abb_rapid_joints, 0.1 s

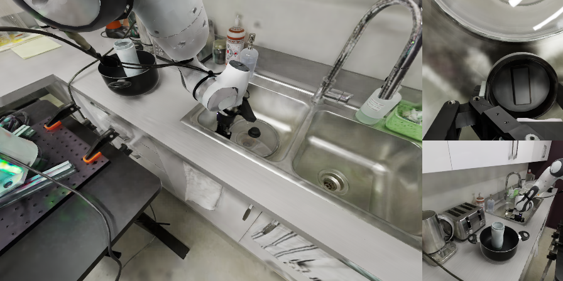R joints -42 76 14 -82 -21 149 -152, 534 -277 52, -8 10 -99, -72 -70 -2, 76. Camera 98 -519 661, 51 34 -79, 55 -84 -1
MoveAbsJ [-41.5,76.3,13.5,-82.3,-21.4,148.9,-152.3], vmax, fine, tool0;
g_MoveTo 76.0;

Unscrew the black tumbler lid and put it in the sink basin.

MoveAbsJ [-39.4,83.3,12.2,-75.5,-22.0,150.7,-150.4], vmax, fine, tool0;
g_MoveTo 35.6;
